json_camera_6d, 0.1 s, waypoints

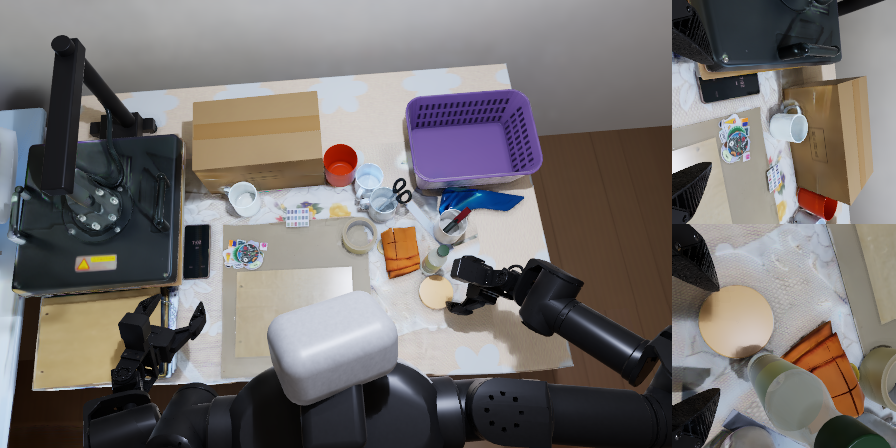R 301 161 1242, -37 11 92, 30 -93 23, 92. L -355 167 1082, 15 -58 80, 98 16 -7, 92. Camera 1296, -1 -29 -96
{"right": {"position": [0.301, 0.161, 1.242], "rotation": [-0.880, -0.358, -0.313, 0.297, -0.927, 0.227], "gripper": 0.092}, "left": {"position": [-0.355, 0.167, 1.082], "rotation": [0.091, -0.796, -0.599, 0.984, 0.164, -0.069], "gripper": 0.092}}

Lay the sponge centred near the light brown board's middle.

{"right": {"position": [0.297, 0.192, 1.246], "rotation": [-0.822, -0.492, -0.286, 0.425, -0.865, 0.268], "gripper": 0.092}, "left": {"position": [-0.355, 0.167, 1.082], "rotation": [0.091, -0.796, -0.599, 0.984, 0.164, -0.069], "gripper": 0.092}}
